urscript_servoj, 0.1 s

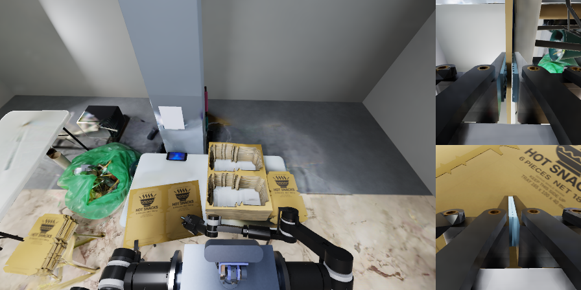R joints -45 110 -58 15 43 39, 347 256 24, 44 58 -69, 83 -56 6, 0. L joints 104 39 -76 -96 -108 113, 201 530 4, 98 21 0, 0 0 -100, 4. Camera -46 56 1305, 63 -2 -78, 0 -100 3
servoj([-0.7933, 1.9157, -1.0103, 0.2587, 0.7455, 0.6881]) # right
rq_move(255) # right
servoj([1.8222, 0.6819, -1.3300, -1.6714, -1.8849, 1.9738]) # left
rq_move(241) # left

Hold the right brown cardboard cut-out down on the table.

servoj([-0.7950, 1.9128, -1.0104, 0.2614, 0.7448, 0.6849]) # right
servoj([1.8284, 0.6485, -1.3739, -1.6607, -1.8902, 1.9961]) # left
rq_move(255) # left
